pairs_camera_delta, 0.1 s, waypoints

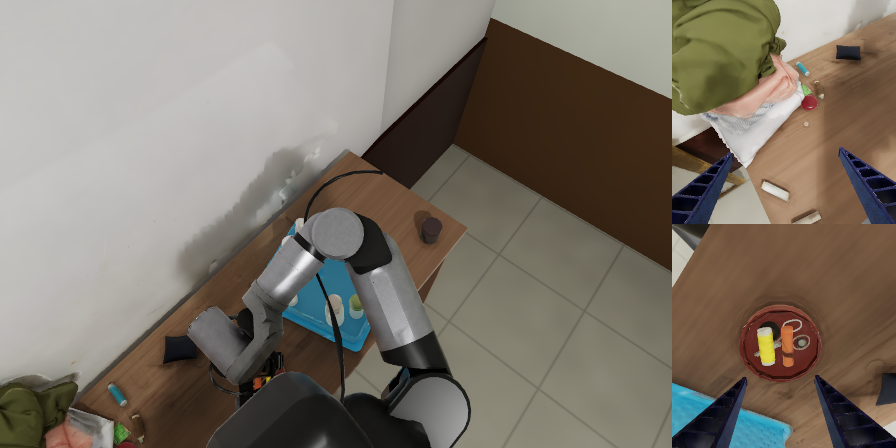R -177 322 948, 2 49 87, -100 7 -2, 69. L -471 577 668, -25 -37 89, 94 -29 15, 103. Camera 1063, -2 -50 -87

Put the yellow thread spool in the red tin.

R: position x=-10 y=-7 z=-13 rotation rx=-0.3 ry=-0.3 rz=+0.0 grip=-1
